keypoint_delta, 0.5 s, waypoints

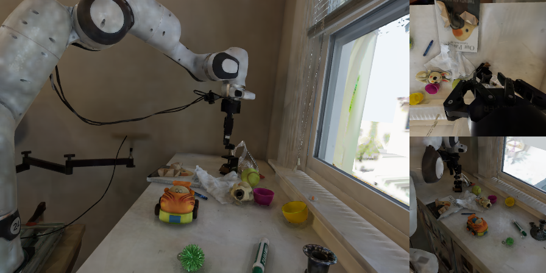R 95 139 886, -4 100 -1, 8 1 100, 65. Camera 266, 1 14 99, 100 -8 0

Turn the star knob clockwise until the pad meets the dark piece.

R513483498587502544427499460
